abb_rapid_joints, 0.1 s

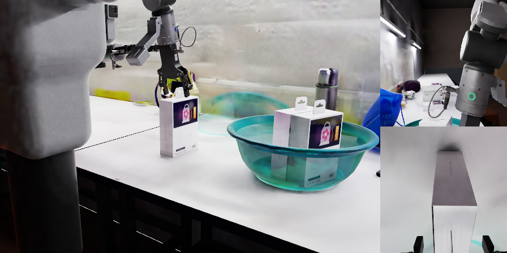R joints 126 13 -128 -104 10 -9 54, 398 -19 184, 26 0 -97, 2 100 0, 69. L joints -67 61 90 -84 -88 -24 -70, 414 96 305, -3 -99 12, -100 2 0, 69. Camera -368 -654 333, 77 59 -25, 61 -80 0
T_ROB_R: MoveAbsJ [125.6,13.1,-128.4,-103.9,10.2,-9.2,54.4], vmax, fine, tool0;
T_ROB_R: g_MoveTo 69.1;
T_ROB_L: MoveAbsJ [-67.1,60.5,89.7,-84.5,-88.0,-23.8,-69.8], vmax, fine, tool0;
T_ROB_L: g_MoveTo 68.9;

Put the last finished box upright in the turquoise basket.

T_ROB_R: MoveAbsJ [124.7,12.8,-128.9,-103.6,9.5,-8.8,53.8], vmax, fine, tool0;
T_ROB_R: g_MoveTo 70.2;
T_ROB_L: g_MoveTo 69.7;
